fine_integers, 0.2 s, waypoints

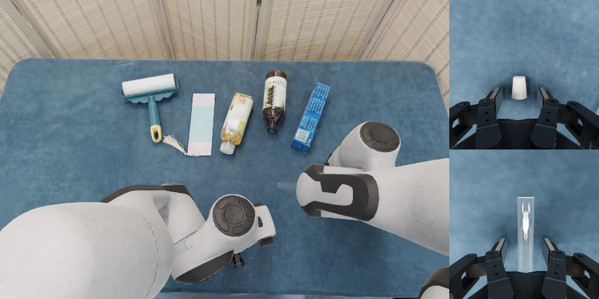R 473 -272 22, -1 0 -100, -100 7 0, 46. L 322 -15 21, -1 0 -100, -95 -31 1, 46. Camera 222 -7 858, 39 2 -92, 4 -100 0
47285,-27177,2169,21393,-22923,-12,4611,32181,-1491,2144,25391,-18455,-135,4588

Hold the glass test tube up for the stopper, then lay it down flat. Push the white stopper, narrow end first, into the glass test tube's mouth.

47179,-27221,2386,21434,-22963,39,606,32154,-1394,2343,25391,-18455,-135,606
